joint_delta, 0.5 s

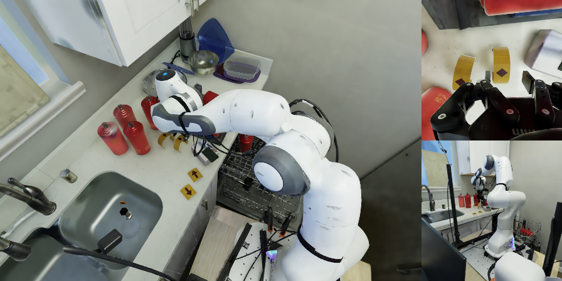R joints 56 26 16 -93 -9 118 -101, 627 -239 93, -2 0 -100, -100 6 2, 56. Camera 249 197 878, 25 -50 -83, -89 -45 0

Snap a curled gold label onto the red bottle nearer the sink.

R500512498487495536503500
